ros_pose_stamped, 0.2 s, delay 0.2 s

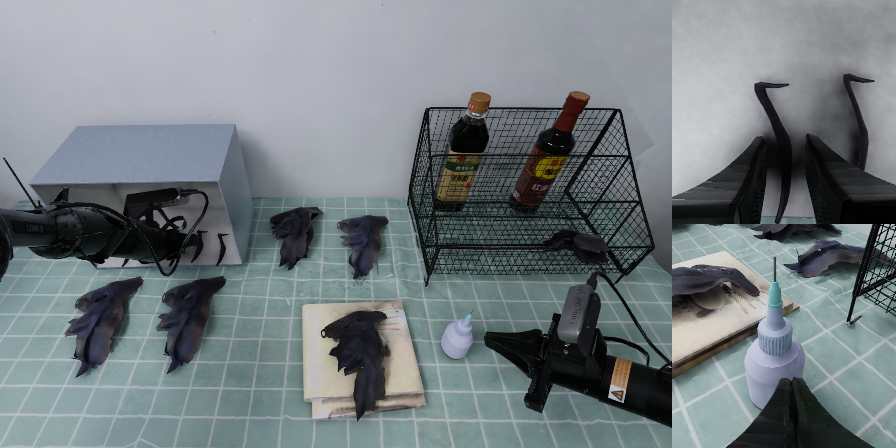R 262 -203 64, 56 72 -42, 80 -60 5, 0. L 476 341 22, 55 -2 -84, 10 -99 9, 21. Camera 26 38 561, 69 -2 -72, -2 -100 1
right_pose: {position: {x: 0.2619, y: -0.2032, z: 0.0639}, orientation: {x: -0.746, y: -0.389, z: -0.492, w: 0.223}}
right_gripper: {position: 0.0000}
left_pose: {position: {x: 0.4765, y: 0.3412, z: 0.0216}, orientation: {x: 0.956, y: 0.061, z: 0.285, w: 0.030}}
left_gripper: {position: 0.0205}

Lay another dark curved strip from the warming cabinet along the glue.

right_pose: {position: {x: 0.2617, y: -0.2031, z: 0.0638}, orientation: {x: -0.746, y: -0.390, z: -0.492, w: 0.223}}
left_pose: {position: {x: 0.4745, y: 0.3405, z: 0.0167}, orientation: {x: 0.958, y: 0.063, z: 0.277, w: 0.033}}
left_gripper: {position: 0.0113}
